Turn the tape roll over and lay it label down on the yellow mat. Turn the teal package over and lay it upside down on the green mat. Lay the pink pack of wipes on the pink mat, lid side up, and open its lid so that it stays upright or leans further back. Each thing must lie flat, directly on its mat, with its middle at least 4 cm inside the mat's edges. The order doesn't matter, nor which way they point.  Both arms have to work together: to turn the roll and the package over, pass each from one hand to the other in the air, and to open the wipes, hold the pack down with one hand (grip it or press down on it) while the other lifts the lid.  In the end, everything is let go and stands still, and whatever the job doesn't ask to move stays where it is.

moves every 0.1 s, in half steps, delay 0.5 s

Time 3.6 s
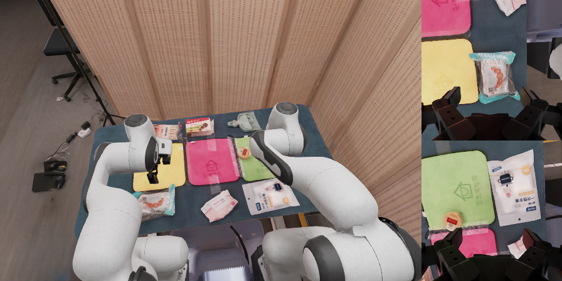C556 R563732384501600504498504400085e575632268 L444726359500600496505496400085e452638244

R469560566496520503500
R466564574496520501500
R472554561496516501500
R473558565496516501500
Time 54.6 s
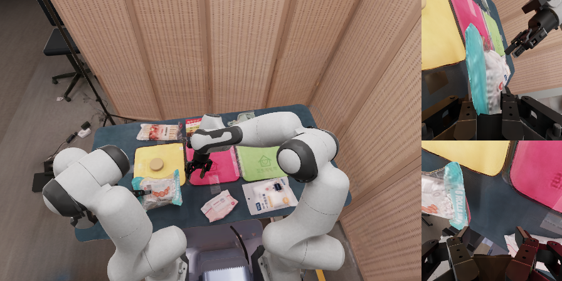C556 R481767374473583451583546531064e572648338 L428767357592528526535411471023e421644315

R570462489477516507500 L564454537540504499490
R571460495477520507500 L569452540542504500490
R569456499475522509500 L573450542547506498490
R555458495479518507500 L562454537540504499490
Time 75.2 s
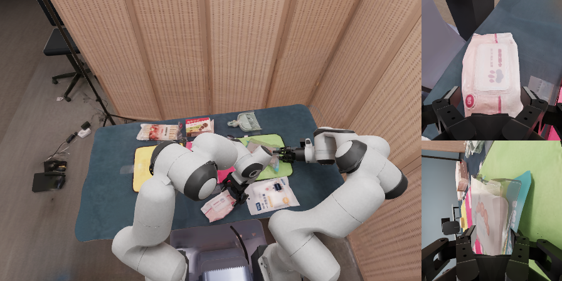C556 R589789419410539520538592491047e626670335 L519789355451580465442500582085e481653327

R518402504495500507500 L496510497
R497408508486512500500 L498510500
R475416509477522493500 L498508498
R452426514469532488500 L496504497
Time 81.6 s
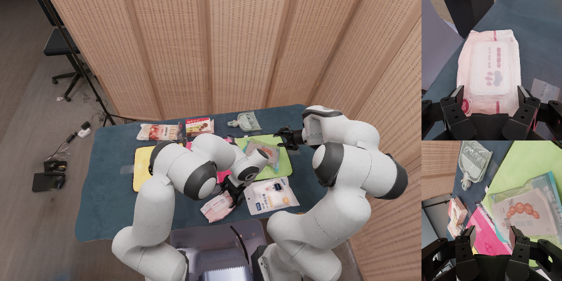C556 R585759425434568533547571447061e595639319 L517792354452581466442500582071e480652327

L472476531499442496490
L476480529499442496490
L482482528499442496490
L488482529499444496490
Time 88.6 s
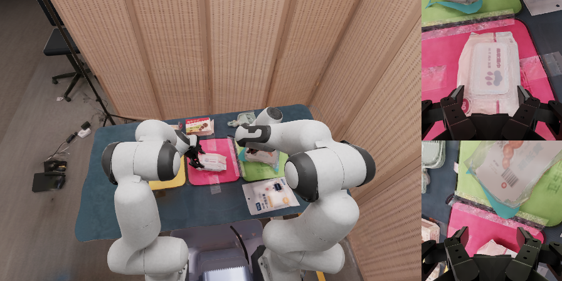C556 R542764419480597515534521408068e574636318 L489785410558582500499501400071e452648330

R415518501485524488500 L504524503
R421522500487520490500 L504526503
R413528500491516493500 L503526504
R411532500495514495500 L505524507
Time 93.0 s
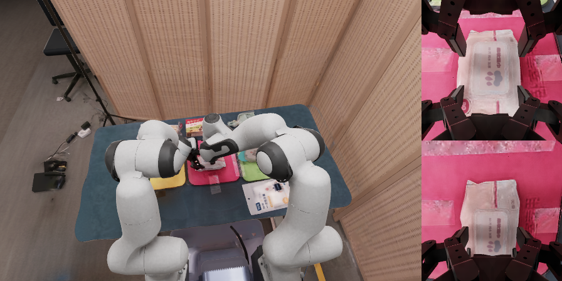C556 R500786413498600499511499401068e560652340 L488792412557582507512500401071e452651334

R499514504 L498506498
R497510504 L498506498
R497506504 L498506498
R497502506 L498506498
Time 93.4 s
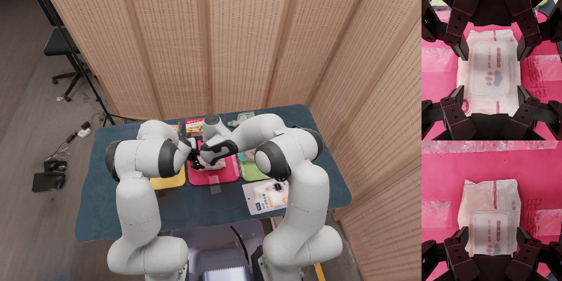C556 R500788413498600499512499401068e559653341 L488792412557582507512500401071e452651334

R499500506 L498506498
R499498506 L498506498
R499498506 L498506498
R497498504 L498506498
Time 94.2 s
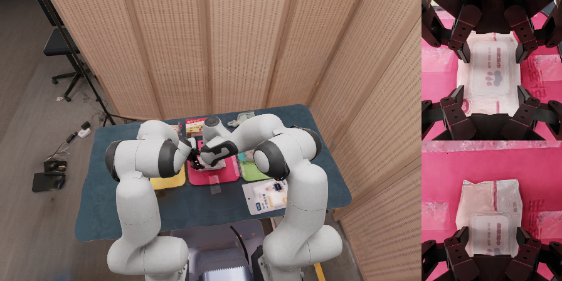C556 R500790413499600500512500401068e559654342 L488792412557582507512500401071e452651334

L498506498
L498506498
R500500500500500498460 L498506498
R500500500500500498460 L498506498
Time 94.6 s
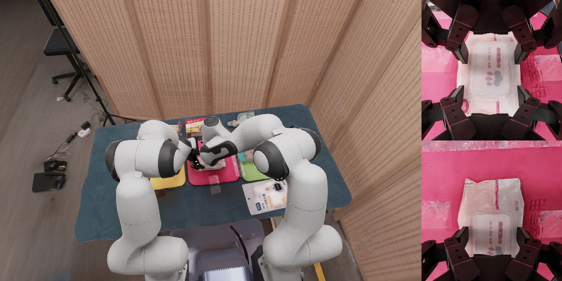C556 R499790413499600500512500401068e558654342 L488792412557582507512500401071e452651334

R500500500500500498460 L498506498
R502502498500500500460 L498506498
R501504496498500500460 L498506498
R501504496498500500460 L498506498
R501504496498500500460 L498506498
R501504496 L498506498
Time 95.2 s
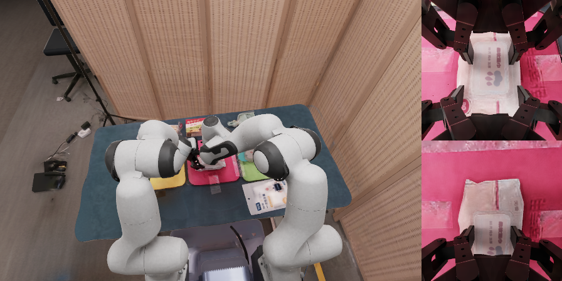C556 R499789413499600500512500401050e558654342 L488792412557582507512500401071e452651334

R501504496 L498506498
R501504496 L498506498
R501504496 L498506498
R501504496 L498506498
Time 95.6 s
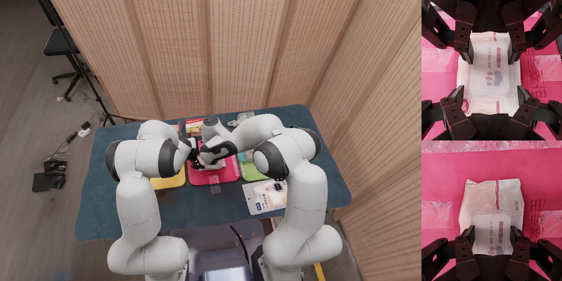C556 R500789414500600500512500401048e558653342 L488792412557582507512500401071e452651334

R501504496 L498506498
R501504496 L498506498
R501504496 L498506498
R501504496 L498506498
R501504496 L498506498
R501504496 L498506498
R501504496 L498506498
R501504496 L498506498
R501504496 L498506498
R501504496 L498506498
R501504496 L498506498
R501504496 L498506498
R501498496512500502490 L498506498
R501492496526500503490 L498506498
R501490496538500505490 L498506498
R501488494547500508490 L498506498
R501488494549498511490 L499506496
R501488492549498511490 L499506496
R501488492547498512490 L499506496
R501490492545498512490 L499506496
R501490492541498512490 L499506496
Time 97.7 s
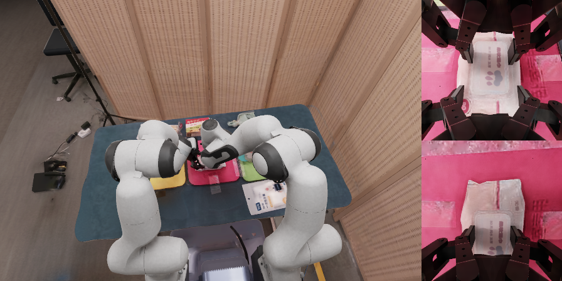C556 R499788414501600510512510401048e556652339 L488792412557582507512500401071e452651334

R501490492535498507490 L499506496
R501494492524500503490e448510469 L497506496
R499496494514500502490 L497506496
R499496494506498503490 L497506496
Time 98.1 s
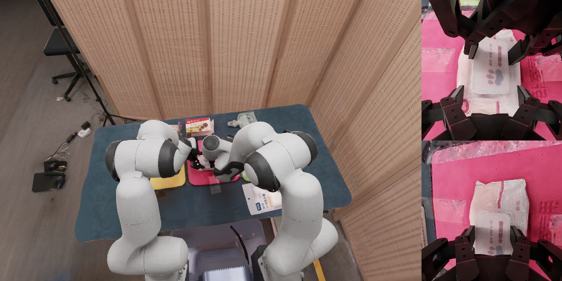C556 R500787413498593535511535407048e549649332 L488792412557582507512500401071e452651335

R499498496 L497506496
R499498496 L495506495
R499498496 L495506495
R499498496 L495506495
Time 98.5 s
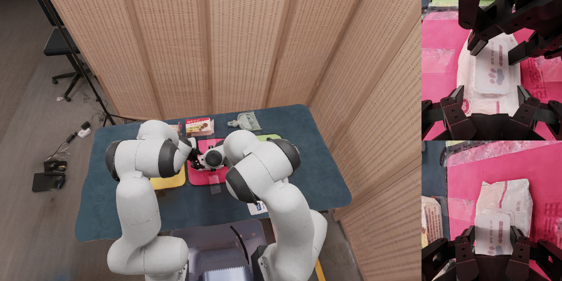C556 R500786413496586551511551415048e537650325 L488792412557582507512500401071e452651335

R499498494 L495506495
R499498494 L495506495
R499498494 L495506495
R499498494 L495506495
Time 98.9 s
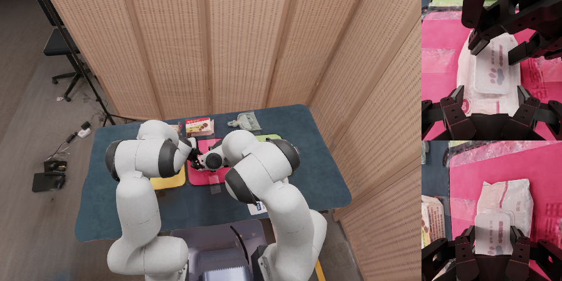C556 R500785413496585553511553416048e537650325 L488792412557582507512500401071e452652335

R499498494e502498498 L495506495
R499498494e500498498 L495506495
R499498494e500498498 L495506495
R499498494e500498498 L495506495
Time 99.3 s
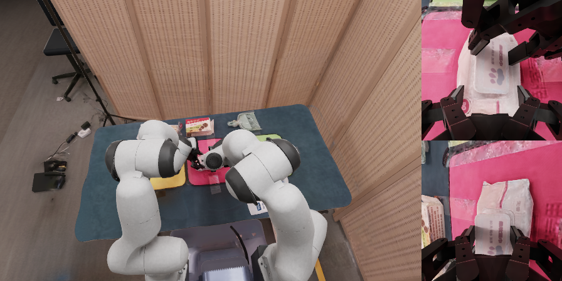C556 R500785413496585553511553416048e537650325 L488792412557582507512500401071e452652335

R499498494500500502519 L495506495
R499496494500500502519 L495506495
R499492494492500503519 L495506495
R497490490481498506513 L495506495
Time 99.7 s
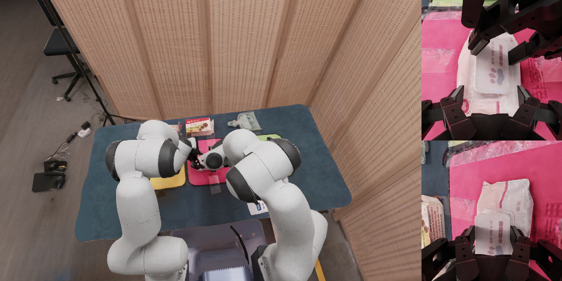C556 R500785413496585553511553416048e537650325 L488792412557582507512500401071e452652335

R496492485473496504500 L495506495
R498486484469496506500 L495506495
R500476486461496505500 L495506495
R502466488455496502500 L495506495
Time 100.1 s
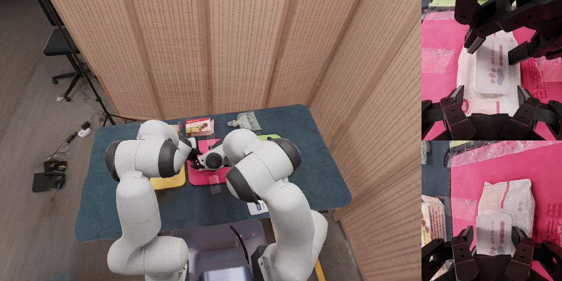C556 R500785414496585553510553416061e538650326 L488792412557582507512500401071e452652335

R501458492452494500500 L495506495
R501458494452494500500 L495506495
R496464501452494500500 L495506495
R494476503458494500500 L495506495
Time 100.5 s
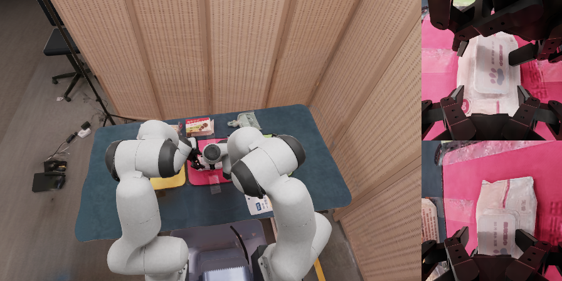C556 R499788415497592540509540409068e545650331 L488792412557582507512500401071e452652335

R487490504460494501500 L495506495
R485500504465496503500 L495506495
R486502502469496504500 L495506495
R487498504477496505500 L495506495
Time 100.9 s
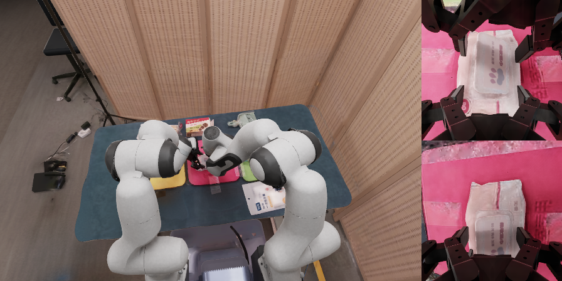C556 R501786413499599517510517402068e555649336 L488792412557582507512500401071e452652335

R489490505483496506500 L495506495
R489484507491496507500 L495506495
R491478509497496508500 L495506495
R491476509499496506500 L495506495
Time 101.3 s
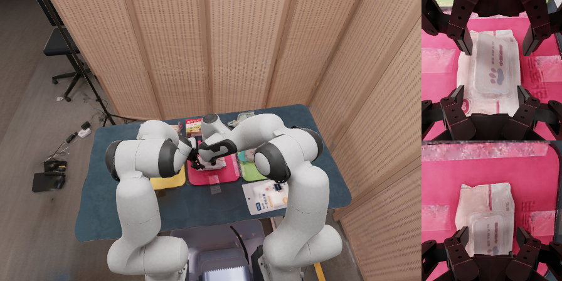C556 R501786411503600495510495401068e558652340 L488792412557582507512500401071e452652335

R493474509501496506500 L495506495
R493474509501496506500 L495506495
R497478508 L495506495
R501482504 L495506495
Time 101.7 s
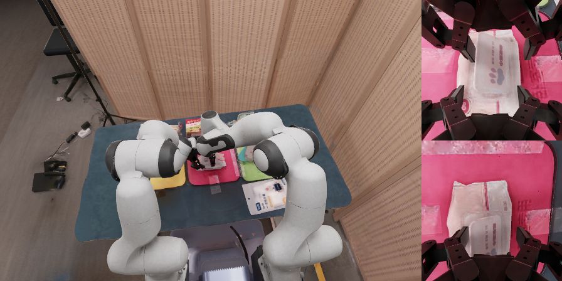C556 R501788411503599486510485402068e558656344 L488792412557582507512500401071e452652335

R504488501 L495506495
R504490497 L495506495
R503494494 L495506495
R503498494 L495506495
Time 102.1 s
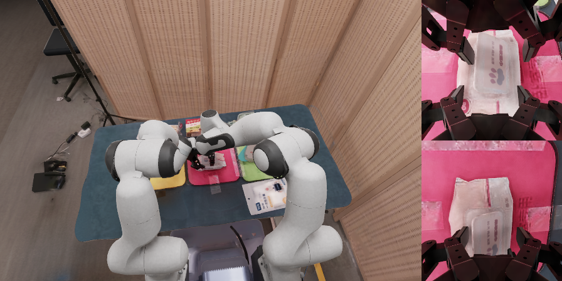C556 R499787411501599485511485402068e559656344 L488792412557582507512500401071e452652335

R503500494 L495506495
R503502494 L495506495
R503502494 L495506495
R503502496 L495506495
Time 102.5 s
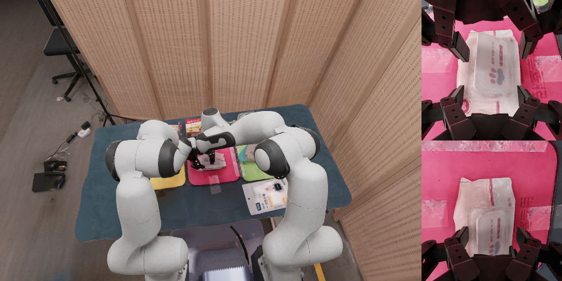C556 R499785412500599486512486402068e559655344 L488792412557582507512500401071e452652335

L495506495
L495506495
L495506495
L495506495
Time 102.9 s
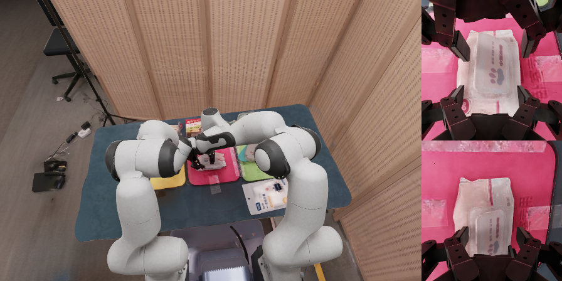C556 R499785412500599485512485402068e559655344 L488792412557582507512500401071e452652335

L495506495
L495506495
L495506495
L495506495
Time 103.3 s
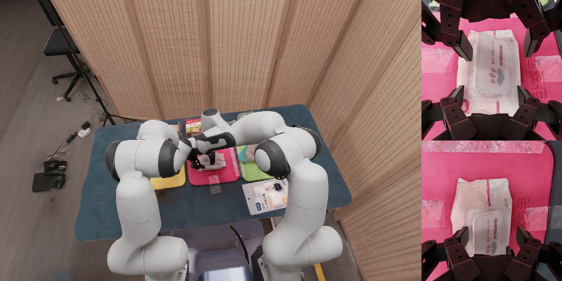C556 R500785411501599485512485402068e559655343 L488792412557582507512500401071e452652335

L495506495
L495506495
L495506495
L495506495
R499500492496500499500 L495506495
R500500484492500499500 L495506495
R501494478490500499500 L495506495
R503488474488500498500 L495506495
R504478470490498497500 L495506495
R504470468494496497500 L495506495
R505468464496496499500 L495506495
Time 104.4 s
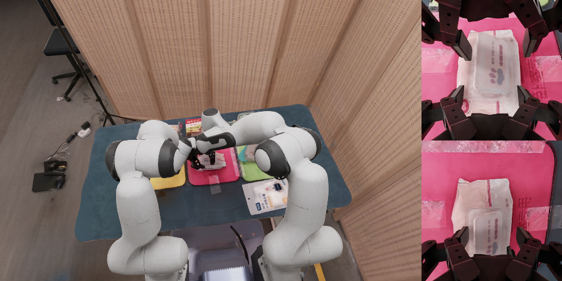C556 R500785411500599485512486402068e560655343 L488792412557582507512500401071e452652335

R508468459 L495506495
R510476453 L495506495
R513482449 L495506495
R513488449 L495506495
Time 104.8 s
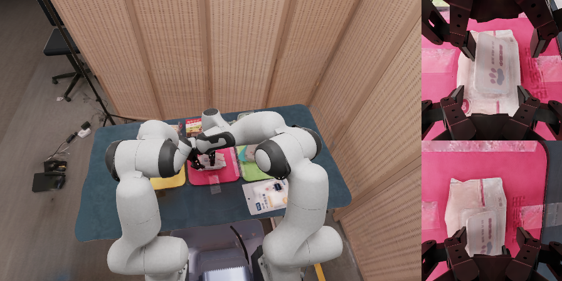C556 R500785409500598482510482402068e560654343 L488792412557582507512500401071e452652335

R512492453 L495506495
R510496459 L495506495
R507496463 L495506495
R506496471 L495506495
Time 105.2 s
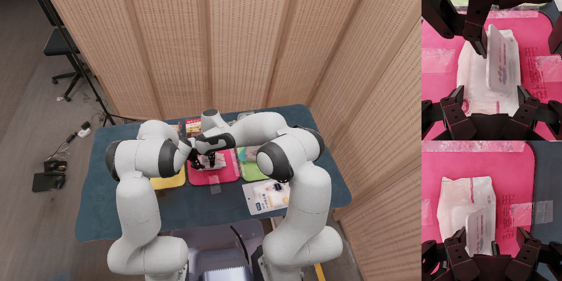C556 R500781404500598482510482402068e560651339 L488792412557582507512500401071e452652335

R505496476 L495506495
R504492486 L495506495
R501488494 L495506495
R500464500 L495506495
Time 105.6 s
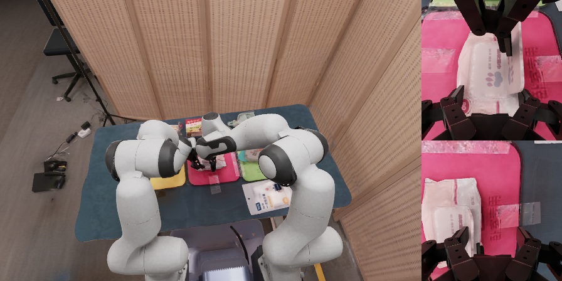C556 R501781397501598481511481402068e560648335 L488792412557582507512500401071e452652335

R499440508 L495506495
R513422508 L495506495
R527412508 L495506495
R537410507 L495506495
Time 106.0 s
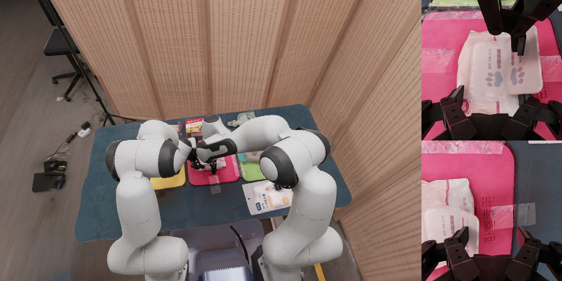C556 R502781395501598481511481402068e561646334 L488792412557582507512500401071e452652335

R544412504 L495506495
R533438498496496497500 L495506495
R519464494496496497500 L495506495
R508486489494496499500 L495506495
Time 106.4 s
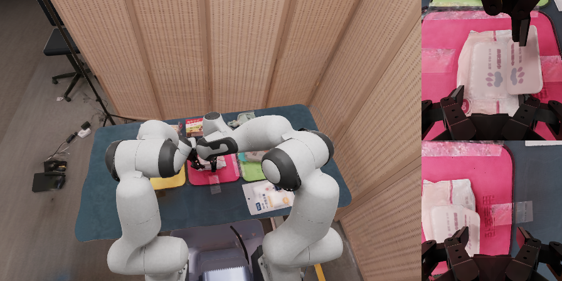C556 R502775396500598482510482402068e562644330 L488792412557582507512500401071e452652335

R502498488494496499500 L495506495
R502502488494496499500 L495506495
R503500492494496499500 L495506495
R501498496 L495506495
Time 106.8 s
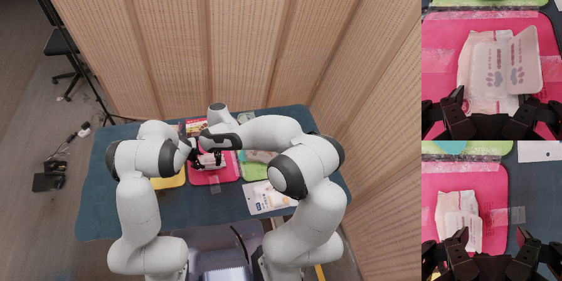C556 R507763398500599483510483402068e564639324 L488792412557582507512500401071e452652335

R500498500 L495506495
L495506495
R497500504 L495506495
R497500506 L495506495
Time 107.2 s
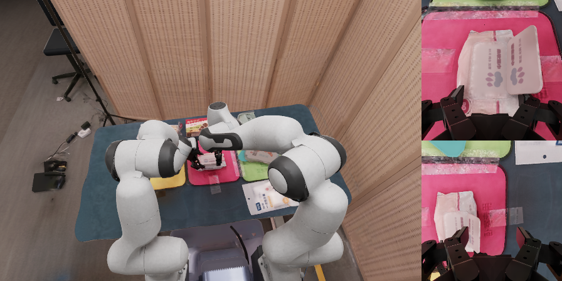C556 R508762397501598482511482402068e564639322 L488792412557582507512500401071e452652335

R495500505 L495506495
R495500505 L495506495
R497502504 L495506495
R497502504 L495506495
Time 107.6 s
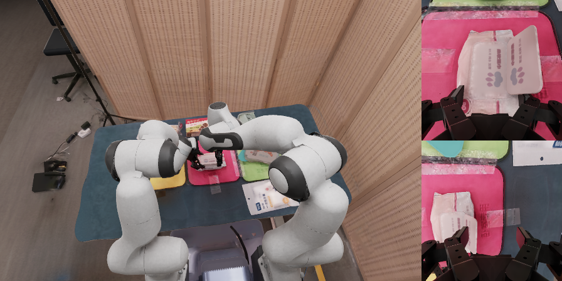C556 R508762396501598480512480403068e564639322 L488792412557582507512500401071e452652335

R498504502 L495506495
L495506495
L495506495
L495506495
L495506495
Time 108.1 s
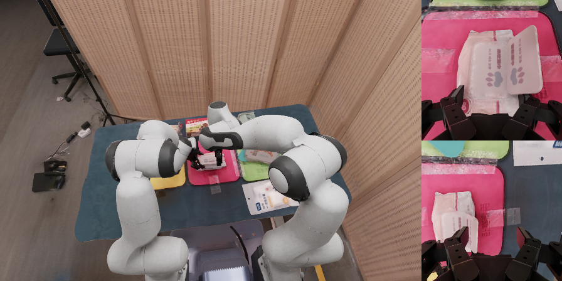C556 R508762397501598480512480403068e564639323 L488792412557582507512500401071e452652335

L495506495
L495506495
R527486496502500500517 L495504495498502502514
R554472489502500500517 L495502495498502502513
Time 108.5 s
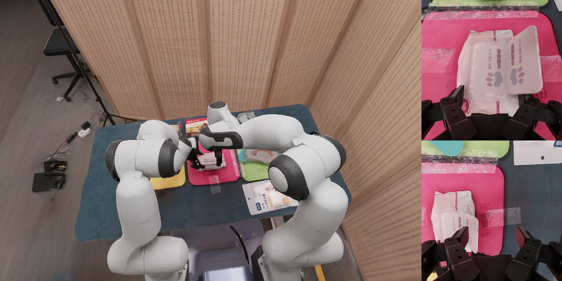C556 R508762397501598480512480403068e564639323 L488792412557582507512500401071e452652335

R568464487502500500515 L495500495498502502513
R586454479 L478474495498502502507
R595448472 L462440495
R589452470 L452422494
R587454467 L447396487
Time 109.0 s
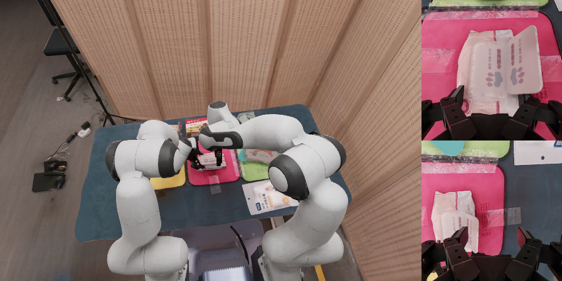C556 R509762397501598480512480403082e565639322 L488793412557582507512500401078e452652335

R583458467 L446378479
R579460466 L449372471
R565468470 L459388462
R558472471 L470398456
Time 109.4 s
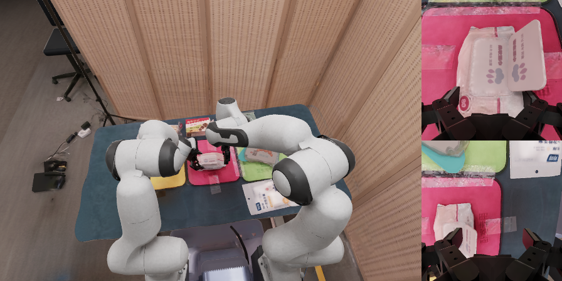C556 R518757397500598479513479403085e566636318 L486793413557582507512500401085e451652335

R552476473 L478412451494502501500
R546480474 L482420451492502501500
R542482475 L484426451492502501500
R537484477 L484432453492502501500
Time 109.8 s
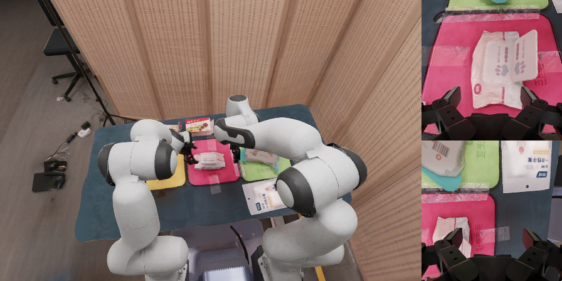C556 R528751395501598479513480403085e568633310 L480782416557582509512502401085e450647330

R533486478 L484440455494502501500
R529488478 L486444456494502501500
R527490479 L486448454494502501500
R527490479 L486448454492502501500
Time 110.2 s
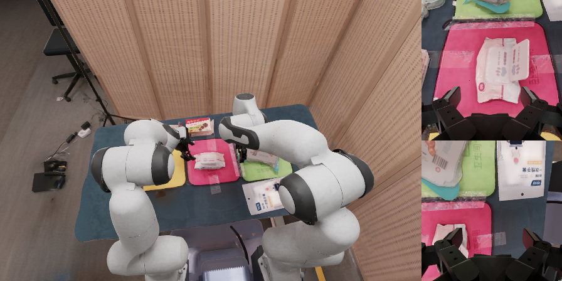C556 R534748394501598480513480403085e568632305 L477773416557582509512503401085e449643324

R527490479 L486448454492502501500
R523490479 L486452454492500501500
R519492480 L488458454492500501500
R515494480 L490462454494502501500
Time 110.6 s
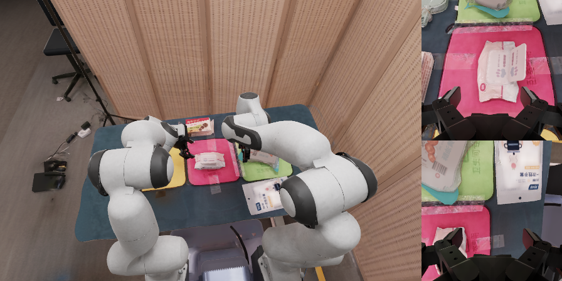C556 R538746393501598480513480403085e568632303 L476769416557582509512503401085e449641321

R513496482 L490466454494502501500
R513496482 L490468454494502501500
R513496482 L490468454494502501500
R512496483 L491466462
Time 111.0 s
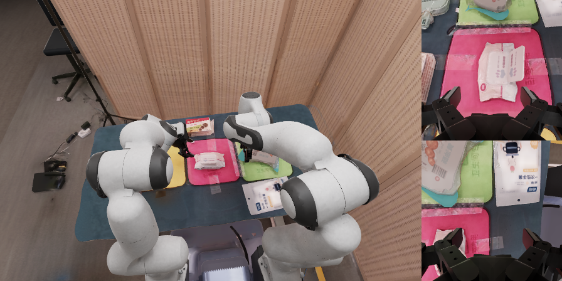C556 R540745393501598480513480403085e569631301 L476766416557582509512503401085e449640319

R510496489 L495466477
R504498497 L497470492
L502478502
R497504506 L501490506
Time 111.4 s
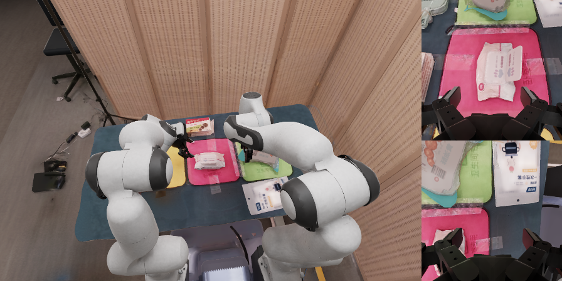C556 R540745392501598480512480403085e569631300 L475766414557582508512501401085e449640318

R497506508 L501502506
R497506508 L501508506
R497506506 L501510506
R497504506 L501508506
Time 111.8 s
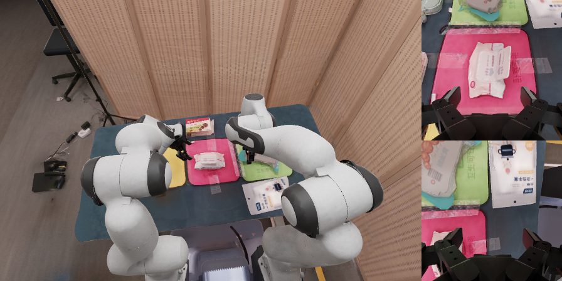C556 R542744390501598480512480403085e568631297 L474762409557582507512500401085e449637313

R497504504 L501508506
R497504504 L501508506
R497504504 L501508506
R497504504 L501506508
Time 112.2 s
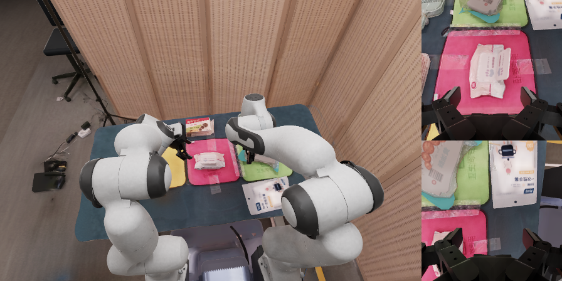C556 R542744390501598481512481402085e568631297 L474761409557582507512500401085e449637312

R497502504 L501502508
R497500504 L501500510
R497498504 L501498508
R497496504 L501498506
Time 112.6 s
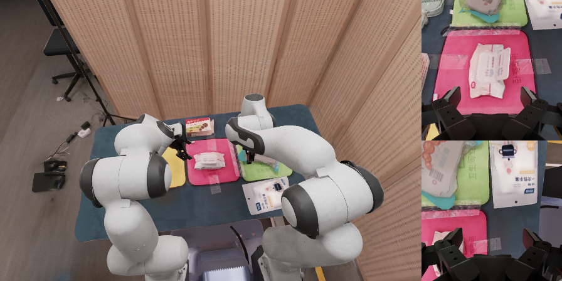C556 R542744390501598481512481402085e568631297 L474761409557582507512500401085e449637312

R497496504
R498496502
hold
hold
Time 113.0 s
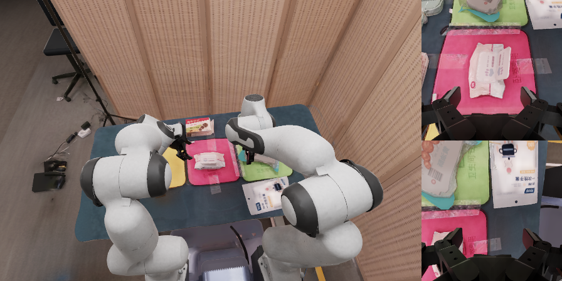C556 R542745390501598481512481403085e568631298 L474762410557582506512499401085e449637313

hold
hold
hold
hold
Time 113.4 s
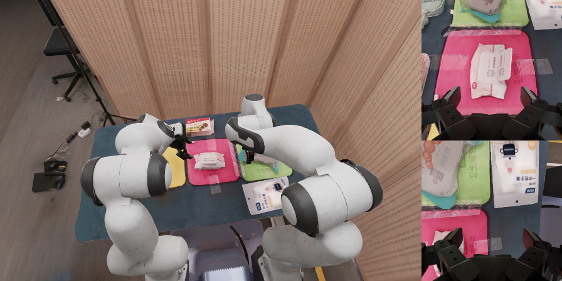C556 R541745391500598481512481402085e568631298 L475762410557582507512500401085e449637313

hold
hold
hold
hold
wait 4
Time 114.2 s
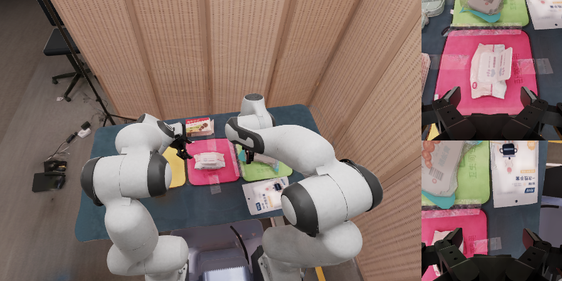C556 R541745391501598481512481403085e568631298 L474762410557582507512500401085e449637313

done
